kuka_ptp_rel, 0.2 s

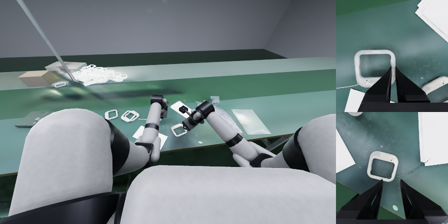R joints -9 22 -31 -118 4 85 -18, 485 -60 63, 27 23 -93, 65 -76 0, 42. L joints -8 -10 -4 -90 -5 80 1, 585 117 36, 36 -3 -93, -8 -100 0, 9. Torso joints 680. Base. Camera 65 62 622, 70 0 -72, 2 -100 1

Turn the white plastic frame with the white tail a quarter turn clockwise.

R: GRIP(42.5)
L: PTP_REL {A1 -0.06, A2 0.00, A3 -0.04, A4 -0.08, A5 0.03, A6 0.03, A7 0.06}
L: GRIP(1.7)
